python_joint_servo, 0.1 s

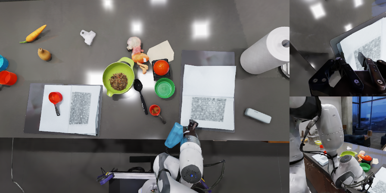R joints -20 4 -14 -168 -12 204 95, 388 -218 32, 45 -22 -87, 78 -39 50, 43. Camera 448 -16 867, 13 6 -99, -4 -100 -6
arm.servo_j([-0.341, 0.075, -0.244, -2.937, -0.204, 3.557, 1.665])
arm.gripper.move(0.043)

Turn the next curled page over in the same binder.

arm.servo_j([-0.319, -0.021, -0.231, -2.933, -0.154, 3.439, 1.644])
arm.gripper.move(0.044)
